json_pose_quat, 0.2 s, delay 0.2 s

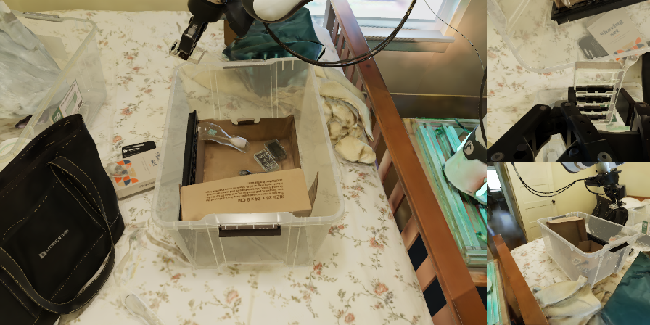R 755 -123 384, 41 -13 -90, 27 96 -2, 45. Camera 601 669 908, 2 -65 -76, -100 -3 0
{"arm": {"position": [0.755, -0.123, 0.384], "rotation": [0.215, 0.129, 0.967, -0.041], "gripper": 0.045}}

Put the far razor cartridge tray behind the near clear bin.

{"arm": {"position": [0.854, -0.187, 0.353], "rotation": [0.245, 0.114, 0.962, -0.028], "gripper": 0.006}}
